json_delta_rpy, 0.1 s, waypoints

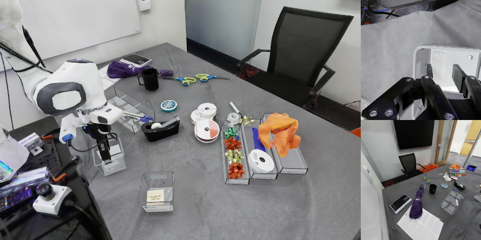R 289 -195 53, -12 -17 -98, 19 96 -19, 35. Camera 267 -737 620, 40 64 -66, 82 -57 -7

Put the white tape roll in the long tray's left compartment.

{"arm": {"position": {"x": -0.5, "y": 0.7, "z": 0.4}, "rotation": {"roll": 0.1, "pitch": 0.0, "yaw": 0.1}, "grip": 0.00}}
